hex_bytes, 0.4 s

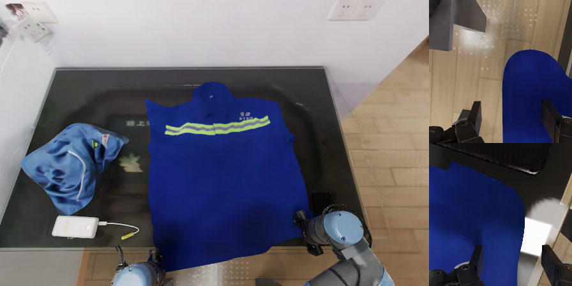R 309 882 43, 0 100 0, 30 0 -95, 60. L -181 883 -75, 0 100 0, -16 0 99, 61. Camera 920, 0 91 42, 100 0 0

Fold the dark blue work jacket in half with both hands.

7FE7FC8AD8008008004FF7FC8058B1800800800500
